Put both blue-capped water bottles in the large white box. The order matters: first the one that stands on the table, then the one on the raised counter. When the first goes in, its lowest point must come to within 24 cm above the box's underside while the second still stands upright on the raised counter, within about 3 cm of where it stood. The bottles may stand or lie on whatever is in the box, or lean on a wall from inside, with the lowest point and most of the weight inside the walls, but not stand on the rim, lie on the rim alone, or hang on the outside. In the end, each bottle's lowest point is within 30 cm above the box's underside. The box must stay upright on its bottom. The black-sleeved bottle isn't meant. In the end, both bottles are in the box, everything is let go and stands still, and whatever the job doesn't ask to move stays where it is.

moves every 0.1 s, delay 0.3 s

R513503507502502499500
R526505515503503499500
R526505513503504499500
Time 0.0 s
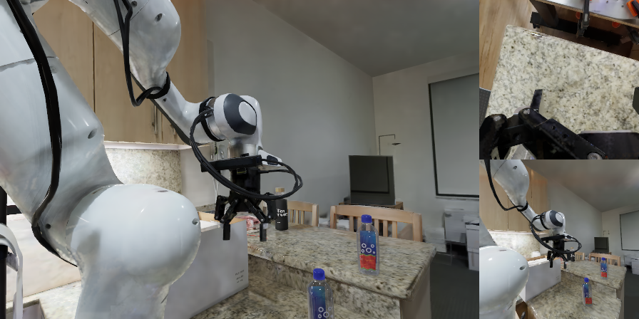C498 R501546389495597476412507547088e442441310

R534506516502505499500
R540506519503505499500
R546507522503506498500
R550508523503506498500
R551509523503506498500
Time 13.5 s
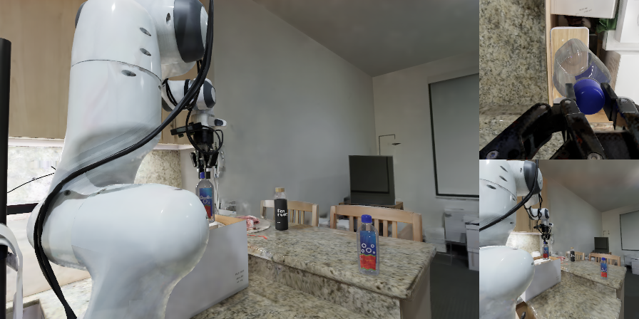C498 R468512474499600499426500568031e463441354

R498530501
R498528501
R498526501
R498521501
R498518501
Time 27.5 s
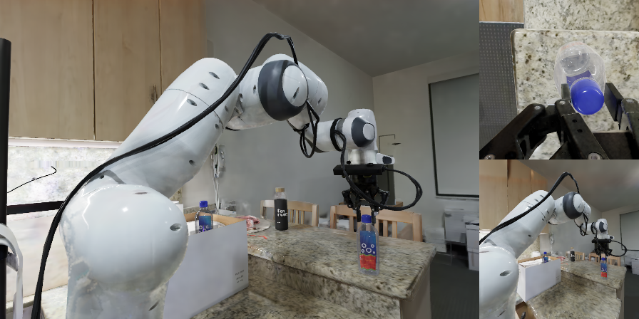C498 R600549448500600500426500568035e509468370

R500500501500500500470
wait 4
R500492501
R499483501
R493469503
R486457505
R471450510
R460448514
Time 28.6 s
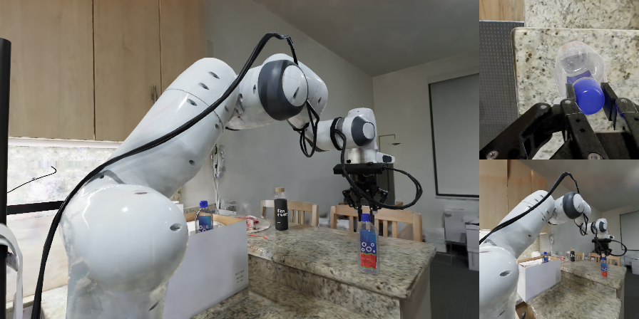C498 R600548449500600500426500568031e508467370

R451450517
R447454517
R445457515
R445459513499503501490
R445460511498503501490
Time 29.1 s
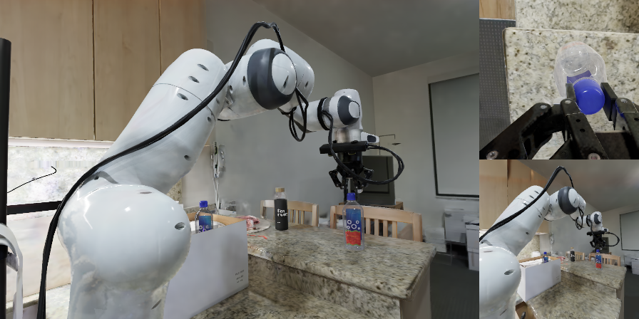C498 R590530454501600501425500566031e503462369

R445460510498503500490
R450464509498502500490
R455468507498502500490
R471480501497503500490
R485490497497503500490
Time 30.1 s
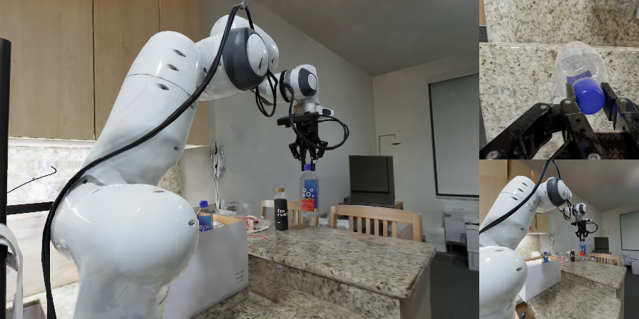C498 R560507465499600502425498566031e490453367

R499500497
R499500498
R498499499
hold
hold
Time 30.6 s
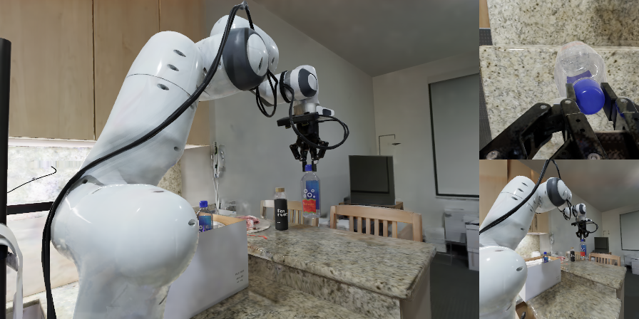C498 R561507464500600500426500568031e490453367

hold
hold
R488495504
R476491509
R463489515
R457489517
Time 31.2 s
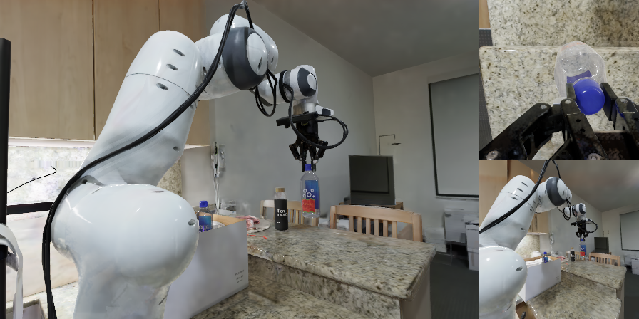C498 R560507463500600500427500568031e489453367

R456491517
R457495516
R457498516
R457500516
R470501511
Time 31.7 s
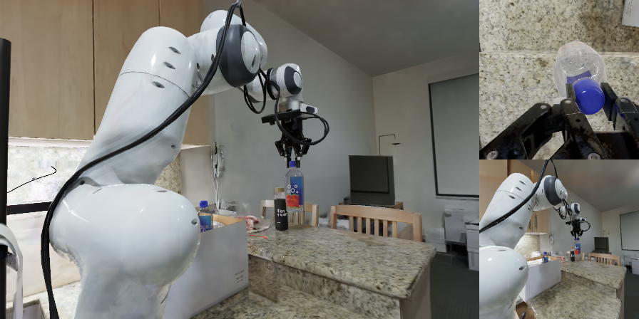C498 R546503469500600501426499568031e486451367

R470501512
R468501514
R463501517
R471501515
R470501516
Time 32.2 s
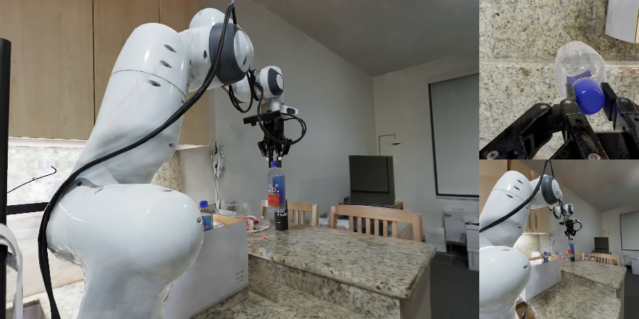C498 R531503474499600500426500568031e481449367

R468501517
R463501519
R472500516
R470500517
R468500518
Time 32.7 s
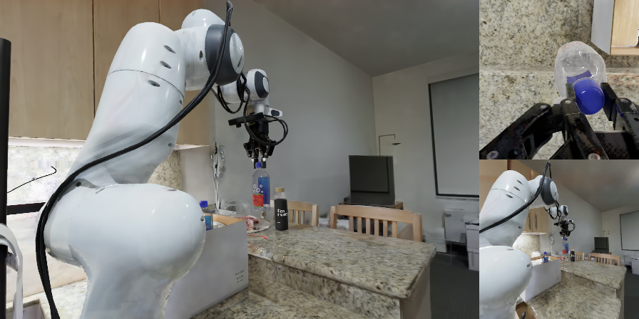C498 R518503478499600499426500568031e478449367

R463500521
R472500518
R471501519
R469502521
R464503524
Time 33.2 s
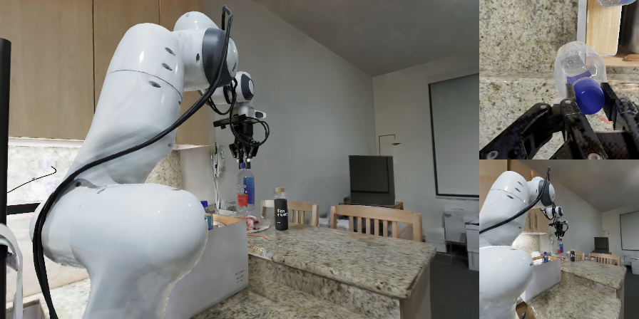C498 R504503483500600499426501568031e474449368

R472503522
R475514523
R478524523
R477533525
R483543521
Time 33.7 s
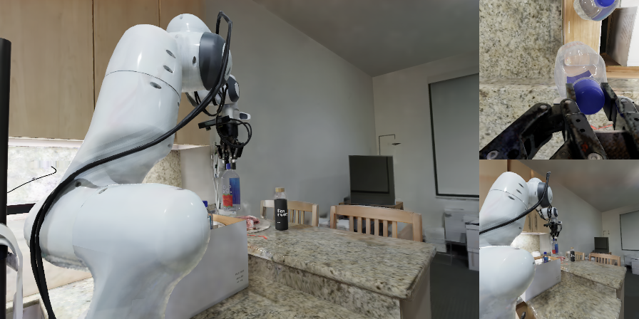C498 R490503486501600499426501568031e471449370

R490548516
R497550512
R501538509
R502533508
R503528508
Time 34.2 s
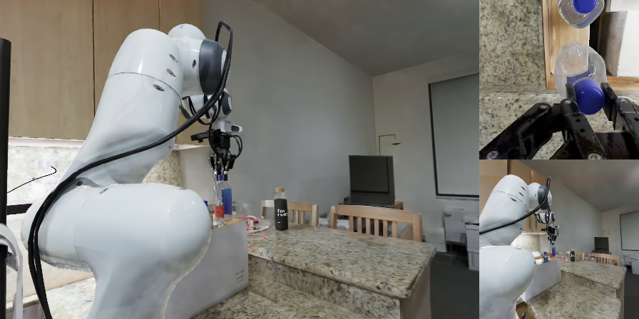C498 R483515491500600499426501567031e470450372

R504526508
R504525507
R505520508
R505517508
R505514509
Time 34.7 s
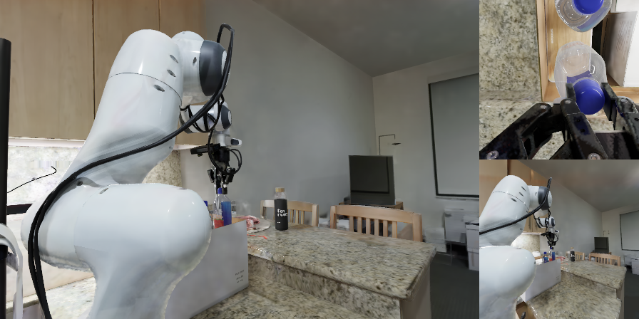C498 R482527491500600498426501567031e470450372

R505513509
R505513509
R505513509
R504513510
R504510510
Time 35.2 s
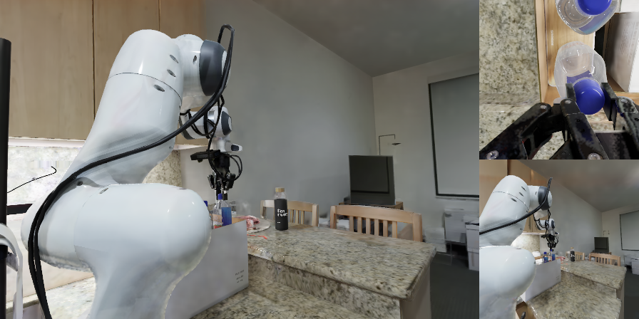C498 R482532490500600498426501567031e470450372

R505508510
R505505510
R505504510
R505503510
R505503510
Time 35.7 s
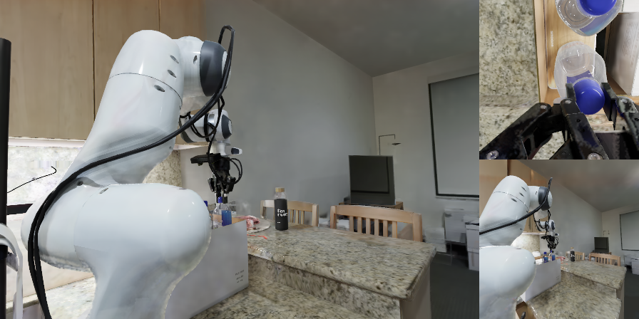C498 R482535490500600498426501567031e471451372

R504503509
R502503507
R500501505
R498499504
R498500503
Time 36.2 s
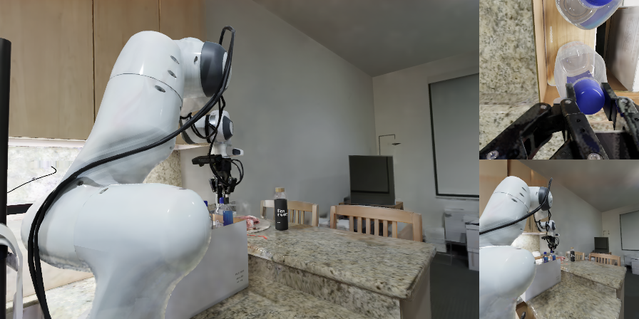C498 R483536491501600500427500568031e471451373

R498500502
hold
hold
hold
hold
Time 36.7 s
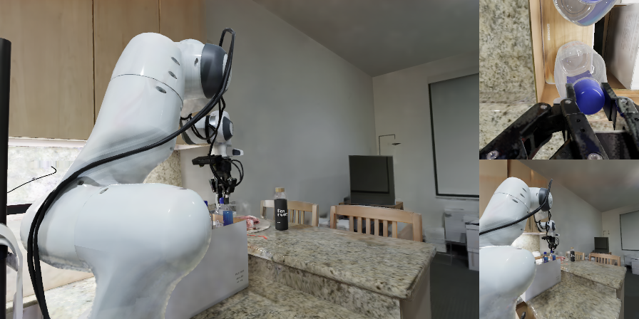C498 R483536493501600501426500568031e471451374

R500499499500500501540
R500499499500500501540
R500492499500500501540
R499485499500500501540
R499471499499499501540
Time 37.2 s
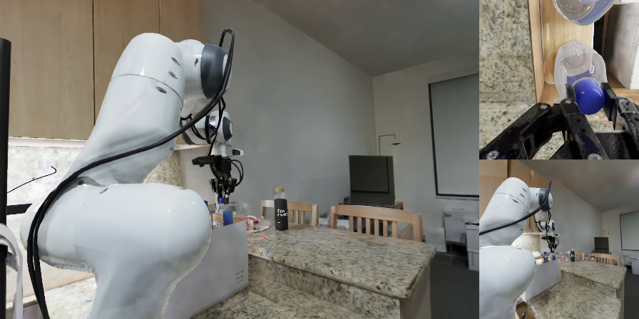C498 R483536493501600501426500568035e471451374

R499460497499499501532
R498446497499499501523
R497436496499499501514
R496450496500499501506
R496469496
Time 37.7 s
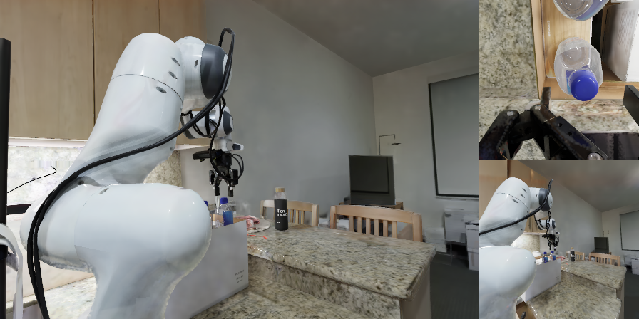C498 R484529494501600501427500568079e471451374

R496487496
R497497495
R497500495
R497499495
R497499496
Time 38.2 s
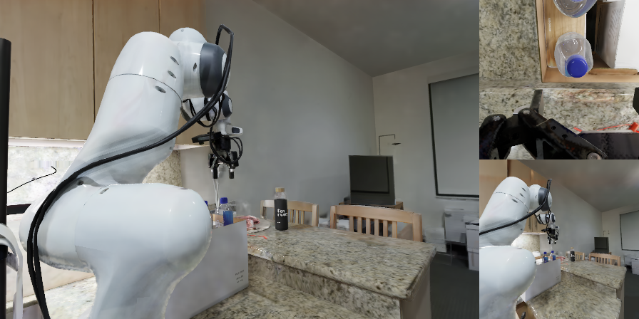C498 R484515494501600501427500568089e470451373

R497499497
R497499498
R498498498
R499498498
R500498498
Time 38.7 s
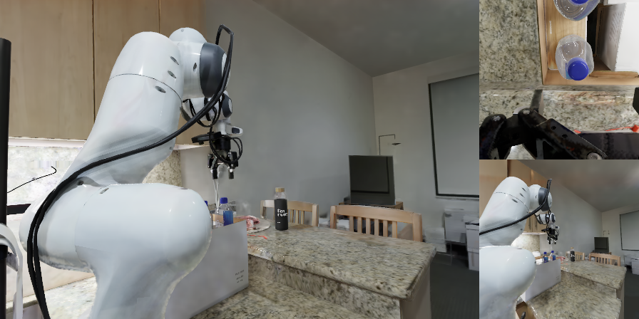C498 R483515493501600500427500568089e470451373

R501499498
hold
hold
hold
hold
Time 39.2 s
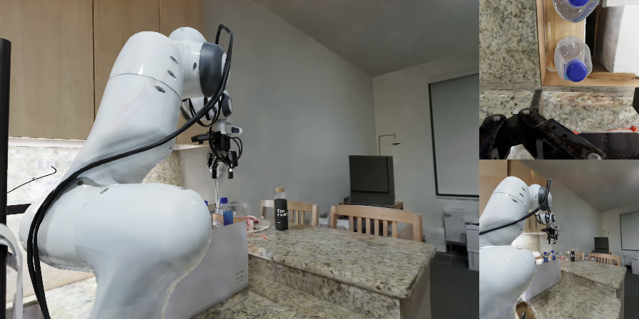C498 R483515493500600501426500567089e470451373

hold
hold
hold
hold
hold
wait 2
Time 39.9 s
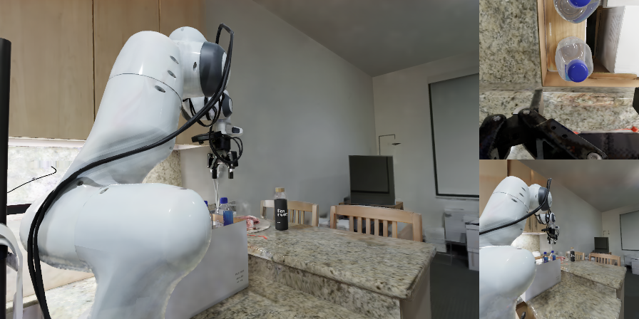C498 R483515493500600500426500567089e470451373

hold
hold
hold
hold
hold
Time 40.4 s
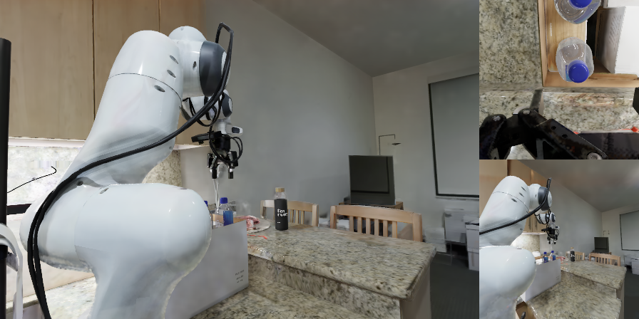C498 R483515492500600500426500568089e470451373

hold
hold
hold
hold
hold
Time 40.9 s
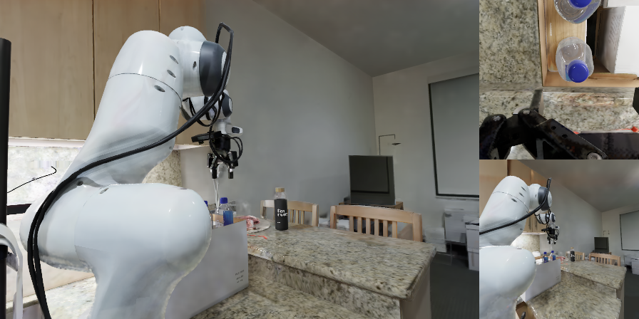C498 R483515492500600500426500568089e470451373

done
